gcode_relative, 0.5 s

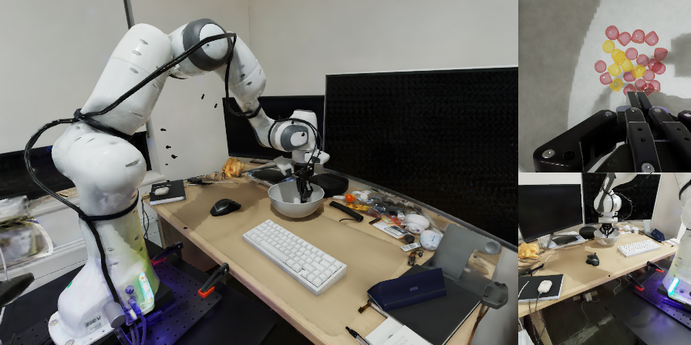R 620 -154 44, 0 0 -100, 71 70 0, 6. Camera -217 -560 503, 76 56 -34, 58 -81 -4

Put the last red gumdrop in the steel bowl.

G91 G1 X-1.2 Y0.2 Z16.5 A0.0 B0.0 C0.0 S31.3
